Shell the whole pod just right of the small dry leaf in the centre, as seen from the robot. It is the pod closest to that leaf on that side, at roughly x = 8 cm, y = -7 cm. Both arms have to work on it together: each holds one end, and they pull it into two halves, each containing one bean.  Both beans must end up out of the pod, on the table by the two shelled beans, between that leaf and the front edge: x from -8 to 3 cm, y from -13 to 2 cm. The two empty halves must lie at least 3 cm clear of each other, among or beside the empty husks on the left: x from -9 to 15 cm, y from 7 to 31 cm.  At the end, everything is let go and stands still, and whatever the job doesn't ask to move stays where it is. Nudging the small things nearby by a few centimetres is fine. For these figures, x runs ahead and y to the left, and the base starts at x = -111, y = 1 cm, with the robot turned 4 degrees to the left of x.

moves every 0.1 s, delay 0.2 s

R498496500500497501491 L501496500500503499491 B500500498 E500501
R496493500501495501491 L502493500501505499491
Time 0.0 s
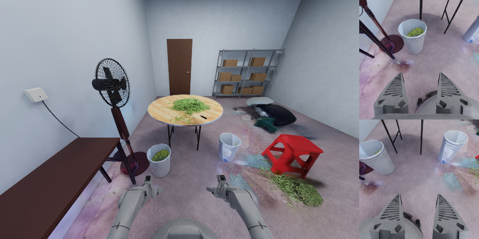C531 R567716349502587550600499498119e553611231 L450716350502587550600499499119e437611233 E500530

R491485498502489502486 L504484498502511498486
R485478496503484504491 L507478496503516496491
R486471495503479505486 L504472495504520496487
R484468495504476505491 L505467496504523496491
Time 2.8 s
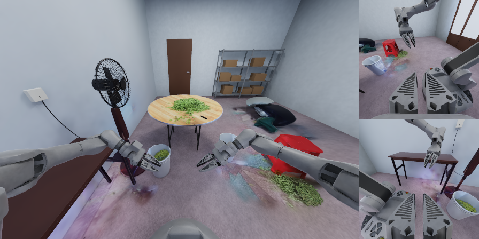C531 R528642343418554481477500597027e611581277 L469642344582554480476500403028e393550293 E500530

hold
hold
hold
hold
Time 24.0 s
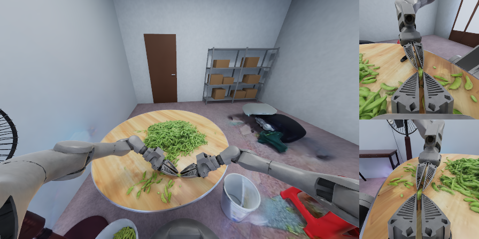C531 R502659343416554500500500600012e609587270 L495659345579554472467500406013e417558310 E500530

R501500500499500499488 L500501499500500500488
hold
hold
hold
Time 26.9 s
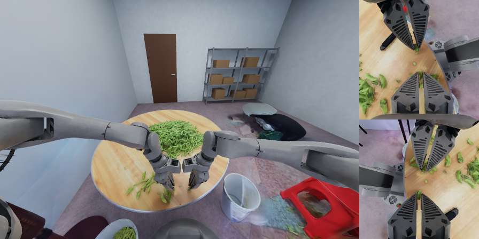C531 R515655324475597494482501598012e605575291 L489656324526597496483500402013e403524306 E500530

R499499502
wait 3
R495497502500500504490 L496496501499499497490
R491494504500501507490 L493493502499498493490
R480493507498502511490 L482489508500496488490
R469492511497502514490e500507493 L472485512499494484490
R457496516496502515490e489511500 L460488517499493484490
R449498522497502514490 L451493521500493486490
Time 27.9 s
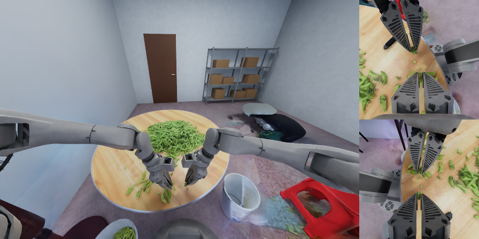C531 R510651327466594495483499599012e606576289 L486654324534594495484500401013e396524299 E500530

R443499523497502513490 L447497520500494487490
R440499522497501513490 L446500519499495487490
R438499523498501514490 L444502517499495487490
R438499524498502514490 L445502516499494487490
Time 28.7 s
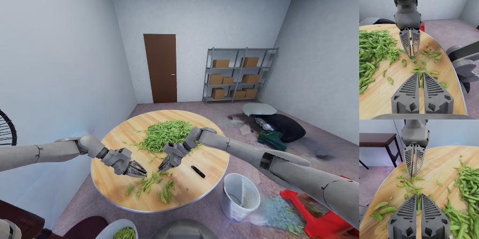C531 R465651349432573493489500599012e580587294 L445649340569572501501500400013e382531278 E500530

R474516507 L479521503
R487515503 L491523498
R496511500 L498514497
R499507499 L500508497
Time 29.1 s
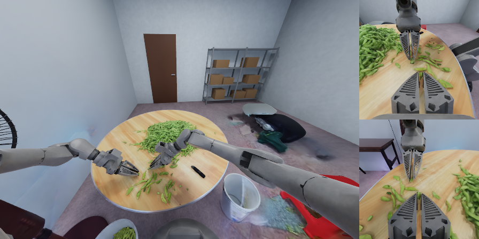C531 R451655355429570493489500599012e566588297 L433655345572569502502500400013e387539287 E500530

R500505498e496504496 L500503498
R500504498e496504496
R499501497
hold
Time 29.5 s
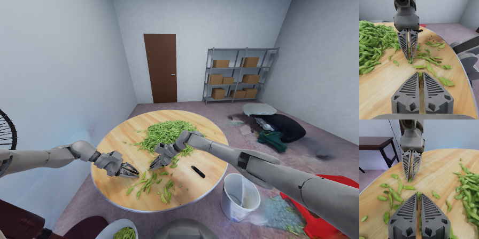C531 R450658355429570493489499599012e564589296 L433659344572569501502499400013e389542290 E500530

hold
hold
R500500499499500500514 L500500499500500500514
R500501500499500500514 L500500500500500500514
R500500500500500500512 L500500500500500500512
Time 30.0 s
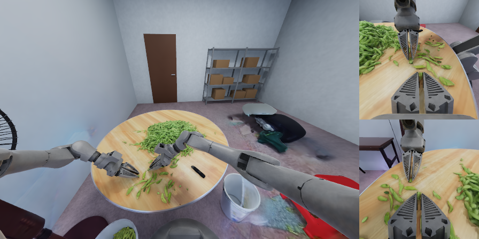C531 R450658355429570492489500599012e564589296 L433659344572569501501500400013e389542290 E500530

hold
hold
hold
hold
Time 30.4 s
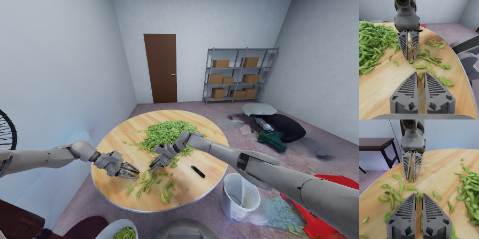C531 R450658354429570492489500599023e564589296 L433659344572569501501500400024e389542290 E500530

R502496501 L498495500
R504492501 L496491500
R508481501 L491482500
R512473501 L487474500
R514469502 L485470502
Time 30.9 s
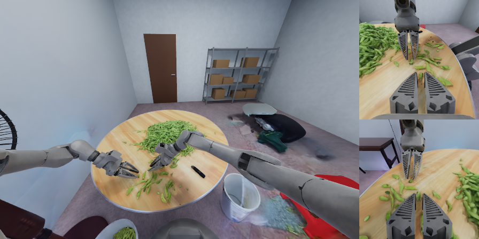C531 R451656355429570492489500599023e565589296 L432656344573569500501500400024e388541288 E500530

R514470502 L484469503
R510477501 L488478502
R507485500 L492485502
R503493499 L496493500
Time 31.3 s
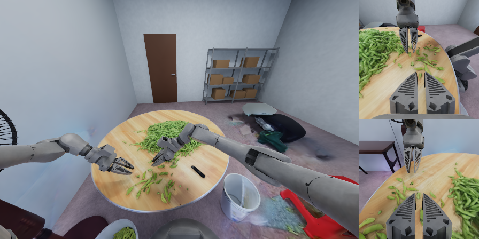C531 R456645356429570493489500599023e571586298 L427645344573569500501500400024e385535284 E500530

R501497499 L498498501e501495503
R500498498 Le502496504
R499498498 L500495507
R499498498 L500497504
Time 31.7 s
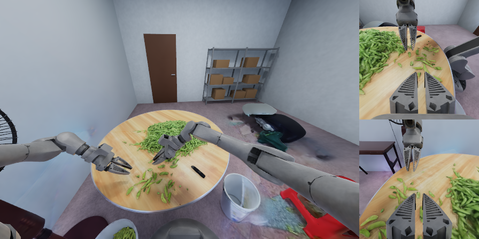C531 R458643356429570493489499599023e573585298 L425643343572569500501498400024e384533283 E500530

R499498498
R499499498
hold
hold
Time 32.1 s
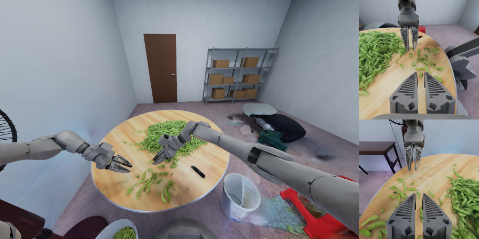C531 R458643356429570492489500599023e573585298 L425642344572569501501500400024e385533284 E500530

hold
hold
hold
hold
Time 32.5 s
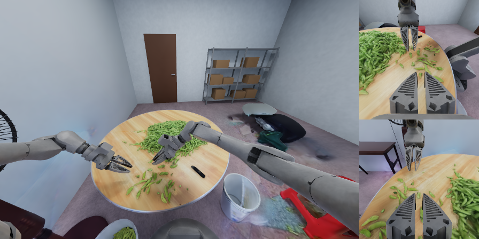C531 R458643356429570492489500599023e573585298 L425642344572569501501500400024e385533284 E500530

hold
hold
hold
hold
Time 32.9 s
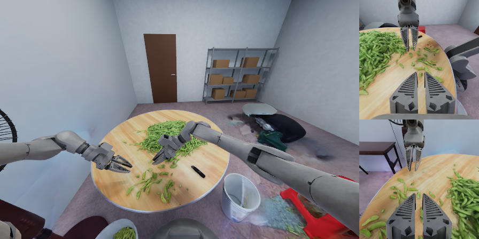C531 R458642356429570492489500599023e573585298 L425642344572569501501500400024e385533284 E500530

hold
hold
hold
hold
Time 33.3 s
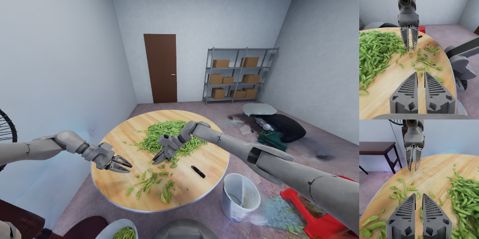C531 R458642356429570492489500599023e573585298 L425642344572569501501500400024e385533284 E500530

done
